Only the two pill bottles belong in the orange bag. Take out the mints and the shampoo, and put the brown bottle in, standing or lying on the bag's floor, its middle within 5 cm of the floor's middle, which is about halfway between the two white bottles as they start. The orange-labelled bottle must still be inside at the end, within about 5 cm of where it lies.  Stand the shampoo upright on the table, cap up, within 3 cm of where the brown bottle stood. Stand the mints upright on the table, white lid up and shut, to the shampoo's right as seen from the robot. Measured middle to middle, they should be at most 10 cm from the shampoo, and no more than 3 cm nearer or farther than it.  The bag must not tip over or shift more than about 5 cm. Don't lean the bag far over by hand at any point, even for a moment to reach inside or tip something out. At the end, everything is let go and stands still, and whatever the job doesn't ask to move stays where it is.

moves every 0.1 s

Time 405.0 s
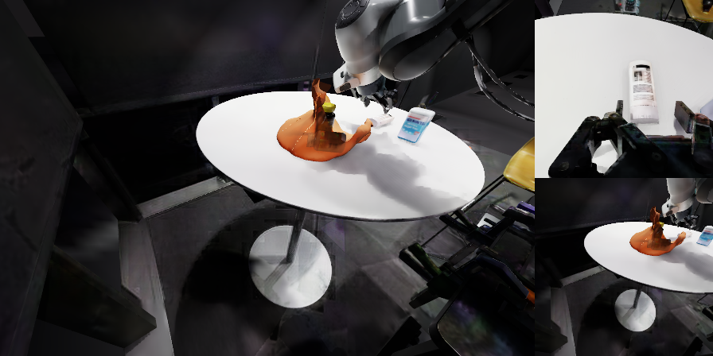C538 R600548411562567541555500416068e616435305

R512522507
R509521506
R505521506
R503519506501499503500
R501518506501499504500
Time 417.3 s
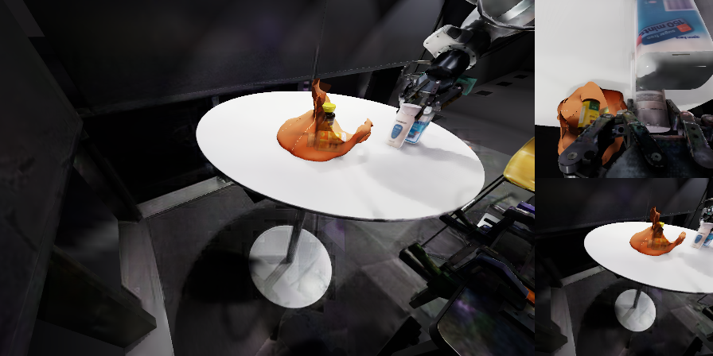C538 R600541376443574463554499416044e648423302

R499510506
R499510506
R499510506
R499510506
R500500500500500500490
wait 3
R500500500500500500526
R500500500500500500526
R500500500500500500526
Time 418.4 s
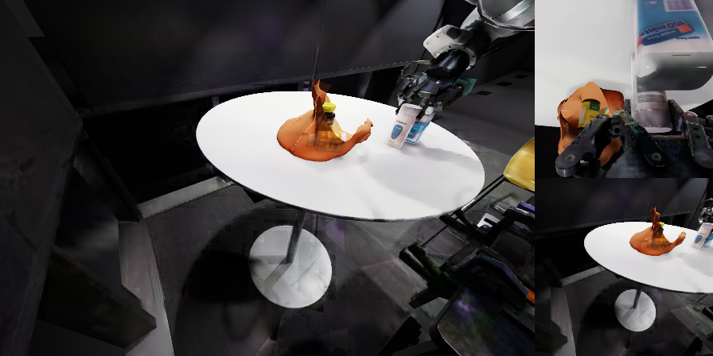C538 R600541376443574463554499416055e648423302

R500500500500500500519
R500499500500500500509
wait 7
R506482504
R512465507
R517450510
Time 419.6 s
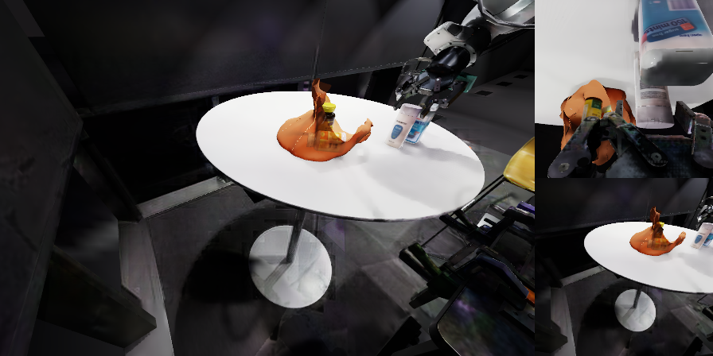C538 R601538378443574464554501416069e648423301

R523440510
R524445507
R522455504
R516472499497499498500
R511486496497499498500
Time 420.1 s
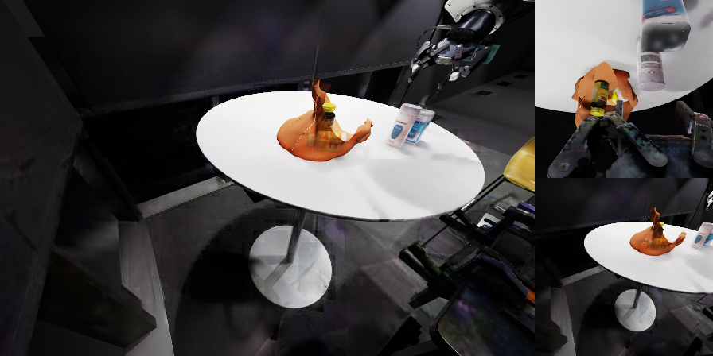C538 R605522382442574466553503415069e649420297

R509494494497499498500
R508497494497499498500
R508498494497499498500
R508498494497499498500
R507497496
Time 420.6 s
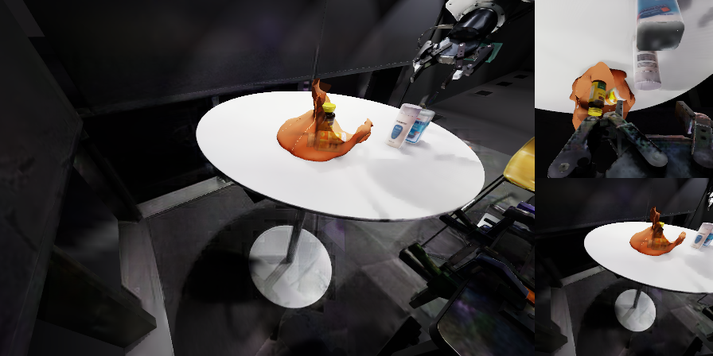C538 R606522381443574464553500415069e649420297

R505497498
R503497500
R501498500
hold
hold
